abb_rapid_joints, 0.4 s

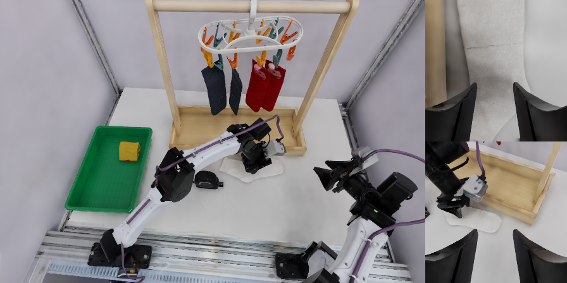R joints -42 48 32 -12 -71 -25, 260 -331 230, 85 51 -14, 51 -86 -1, 43. L joints -49 150 135 -51 16 28, 354 -144 36, 6 -47 -88, -99 -17 3, 44. Camera -107 -13 889, 56 4 -83, 6 -100 -1
T_ROB_R: MoveAbsJ [-42.1,48.0,32.3,-11.9,-70.9,-25.4], vmax, fine, tool0;
T_ROB_R: g_MoveTo 43.3;
T_ROB_L: MoveAbsJ [-49.0,149.8,134.8,-51.5,15.6,27.6], vmax, fine, tool0;
T_ROB_L: g_MoveTo 43.6;

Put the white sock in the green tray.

T_ROB_R: g_MoveTo 43.9;
T_ROB_L: MoveAbsJ [-49.1,149.4,134.6,-51.1,15.4,28.1], vmax, fine, tool0;
T_ROB_L: g_MoveTo 43.9;
